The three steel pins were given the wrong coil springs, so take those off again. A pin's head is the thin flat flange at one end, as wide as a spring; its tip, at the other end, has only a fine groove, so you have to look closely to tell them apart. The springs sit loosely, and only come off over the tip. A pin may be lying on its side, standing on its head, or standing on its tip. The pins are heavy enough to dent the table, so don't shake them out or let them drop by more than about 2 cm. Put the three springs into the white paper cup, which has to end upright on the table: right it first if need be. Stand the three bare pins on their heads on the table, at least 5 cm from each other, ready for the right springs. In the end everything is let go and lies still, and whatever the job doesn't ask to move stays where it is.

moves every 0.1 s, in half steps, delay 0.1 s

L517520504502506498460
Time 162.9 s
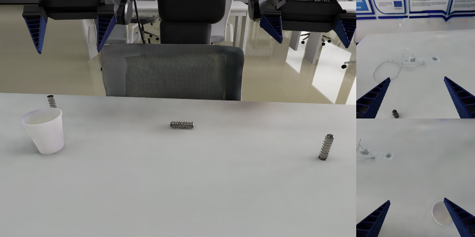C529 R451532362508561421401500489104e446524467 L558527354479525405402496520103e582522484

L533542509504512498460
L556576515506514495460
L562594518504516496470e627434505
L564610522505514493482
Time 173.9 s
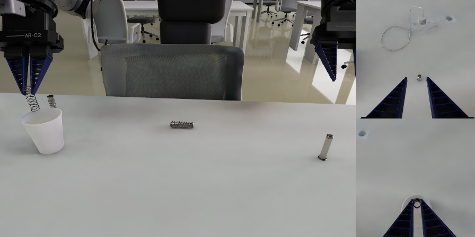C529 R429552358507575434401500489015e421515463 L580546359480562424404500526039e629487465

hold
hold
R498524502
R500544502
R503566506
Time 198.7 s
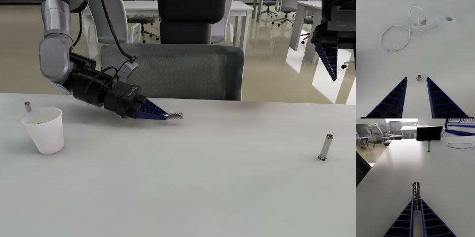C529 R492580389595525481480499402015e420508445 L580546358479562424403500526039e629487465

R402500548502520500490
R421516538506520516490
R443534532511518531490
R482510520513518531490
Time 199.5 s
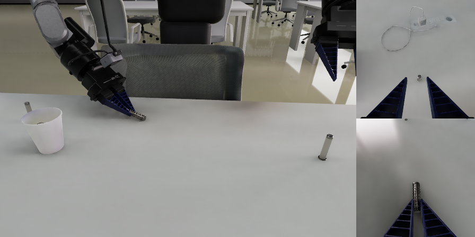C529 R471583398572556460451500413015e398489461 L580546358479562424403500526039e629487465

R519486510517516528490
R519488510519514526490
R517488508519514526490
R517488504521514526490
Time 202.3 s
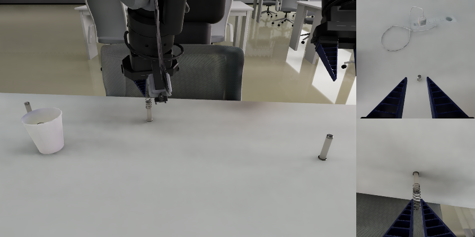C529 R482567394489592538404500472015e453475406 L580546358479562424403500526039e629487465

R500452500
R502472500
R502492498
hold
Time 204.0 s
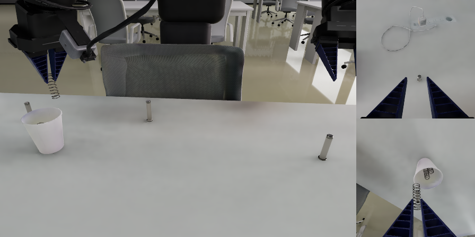C529 R434550368477596517440500420015e430460409 L580546358479562424403500526039e629487465

R481512492500494500490
R494506499
hold
hold
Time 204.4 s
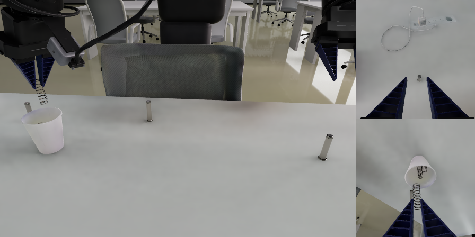C529 R430552367476596517443500418015e430461409 L580546358479562424403500526039e629487465

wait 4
R500520500
R498540500
R496556502
R496562500
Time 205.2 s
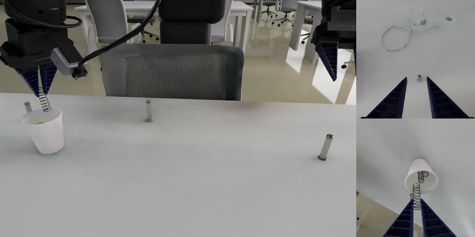C529 R430558366477596517443500418015e431465409 L580546358479562424403500526039e629487465

R496554502
R496542502
R496528500
R498520500498500502490
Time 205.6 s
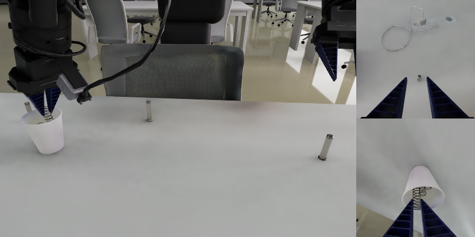C529 R430568367477596517443500418015e435471408 L580546358479562424403500526039e629487465

R496508498498500502514
R498502500500500500511
R500500500500500500508
hold
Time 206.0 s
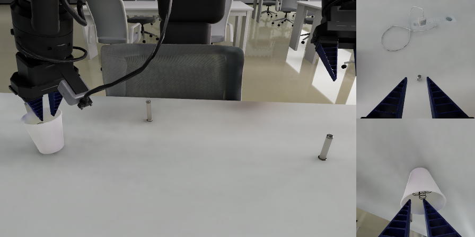C529 R430570366476596516443499418025e436472409 L580546358479562424403500526039e629487465

hold
hold
R500474500
R500448500
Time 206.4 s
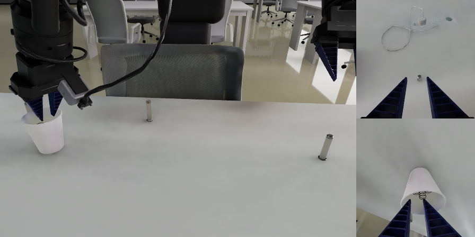C529 R430569367476596516443500418025e436471408 L580546358479562424403500526039e629487465

R507416491500500502515
R517398488503500506515
R532412477502498504508
R539436470
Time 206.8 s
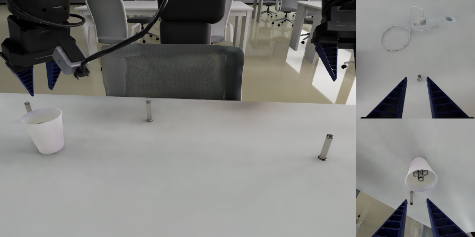C529 R432552365473595518443500418039e434463407 L580546358479562424403500526039e629487465

R534476475498500496500
R522504480493502495500
R509510491
R504504498
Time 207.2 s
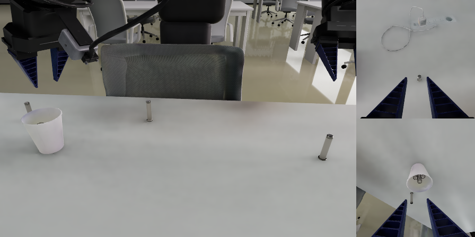C529 R438548361475596516443499418039e439461406 L580546358479562424403500526039e629487465

hold
hold
hold
hold
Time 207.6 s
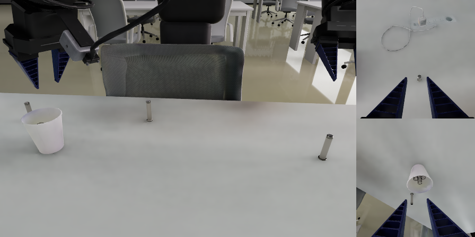C529 R438548361476596516442499418039e440462406 L580546358479562424403500526039e629487465

hold
hold
hold
hold
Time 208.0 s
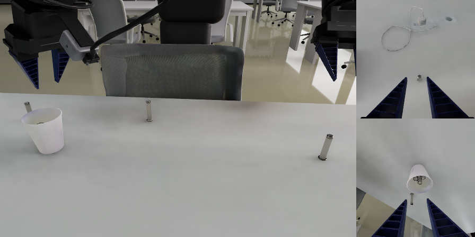C529 R438548361476596516442499418039e440462406 L580546358479562424403500526039e629487465

hold
hold
hold
hold
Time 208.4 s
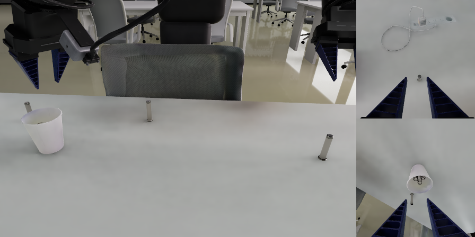C529 R438548361476596516442499418039e440462406 L580546358479562424403500526039e629487465

done
